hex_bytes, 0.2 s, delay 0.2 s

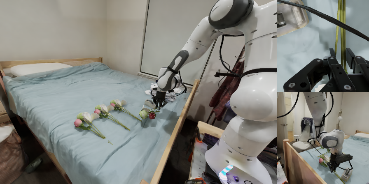R 215 469 731, 2 100 0, 71 -1 -71, 25. Camera 537, 4 42 91, 100 -10 0

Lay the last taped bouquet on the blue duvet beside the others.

6F16997AF7D67F8B5BFEA
